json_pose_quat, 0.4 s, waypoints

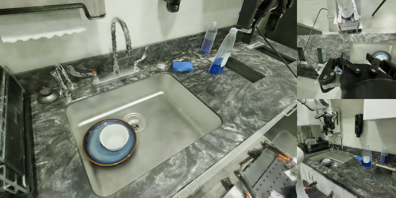R 391 79 337, -14 -17 -97, 9 98 -19, 88. Camera 253 533 479, 54 -47 -70, -60 -80 7
{"arm": {"position": [0.391, 0.079, 0.337], "rotation": [0.068, -0.050, -0.992, 0.091], "gripper": 0.088}}

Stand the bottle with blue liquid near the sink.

{"arm": {"position": [0.463, -0.013, 0.314], "rotation": [-0.040, -0.304, -0.940, 0.148]}}
